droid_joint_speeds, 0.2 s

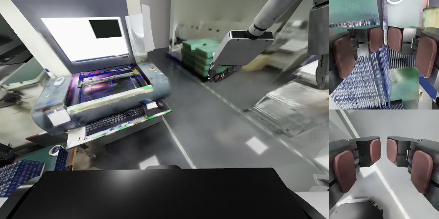R joints 11 64 45 -83 64 125 47, 593 -324 551, 47 -5 -88, -12 -99 -1, 23. L joints -135 15 157 -76 -106 74 11, 235 937 247, -2 -1 -100, 27 -96 1, 17. Torso joints 75. Base. Camera 59 -2 858, 67 -2 -74, -1 -100 1

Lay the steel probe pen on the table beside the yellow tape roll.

[0.00, 0.00, 0.00, 0.00, 0.00, 0.00, 0.00, 0.78, 0.77, -0.38, -0.59, 0.76, -0.15, -0.16, 0.07, 0.84, 0.000, 0.000, 0.000, -0.01]
